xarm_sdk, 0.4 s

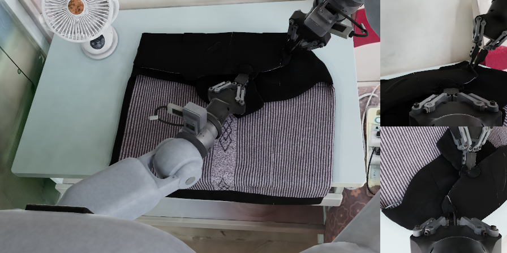R 638 -206 93, 15 42 -90, 45 78 44, 9. L 597 -121 73, 88 -44 -19, -45 -89 0, 0. Camera 15 -195 891, 46 21 -86, 11 -98 -18
right.set_servo_cartesian([638.0, -206.1, 93.1, 154.1, -4.1, 152.1])
right.set_gripper_position(89)
left.set_servo_cartesian([596.9, -120.5, 72.8, -179.6, -79.0, -27.1])
left.set_gripper_position(0)

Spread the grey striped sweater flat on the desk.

right.set_servo_cartesian([627.2, -187.9, 89.2, 154.1, -4.0, 153.4])
right.set_gripper_position(0)
left.set_servo_cartesian([597.7, -99.8, 74.6, -179.0, -78.9, -27.6])
